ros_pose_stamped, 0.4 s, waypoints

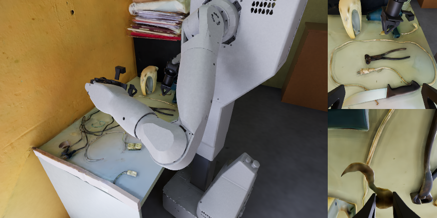R 378 -37 85, 23 13 -96, -43 90 2, 19. L 332 302 281, 15 -87 -47, -98 -17 1, 89. Camera -353 864 770, 52 -64 -57, -78 -63 0
right_pose: {position: {x: 0.3776, y: -0.0374, z: 0.0850}, orientation: {x: -0.217, y: 0.967, z: 0.038, w: 0.129}}
right_gripper: {position: 0.0193}
left_pose: {position: {x: 0.3321, y: 0.3024, z: 0.2808}, orientation: {x: 0.660, y: -0.549, z: 0.390, w: 0.333}}
left_gripper: {position: 0.0889}

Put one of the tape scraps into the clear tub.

right_pose: {position: {x: 0.3527, y: -0.1924, z: 0.1310}, orientation: {x: -0.114, y: 0.987, z: 0.005, w: 0.113}}
right_gripper: {position: 0.0000}
left_pose: {position: {x: 0.3321, y: 0.3025, z: 0.2808}, orientation: {x: 0.660, y: -0.549, z: 0.390, w: 0.333}}
